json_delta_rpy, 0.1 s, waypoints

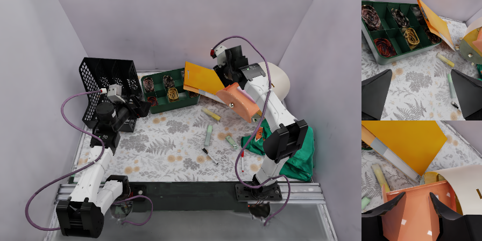R 451 -173 274, 74 11 -67, 45 -82 36, 35. L 320 211 258, 90 -39 -18, -26 -83 49, 90. Camera -185 24 955, 52 2 -86, 0 -100 -2

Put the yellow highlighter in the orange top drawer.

{"right": {"position": {"x": 0.7, "y": 70.6, "z": -37.5}, "rotation": {"roll": -7.8, "pitch": -1.6, "yaw": 5.8}, "grip": 0.42}, "left": {"position": {"x": 0.0, "y": 0.0, "z": 0.2}}}
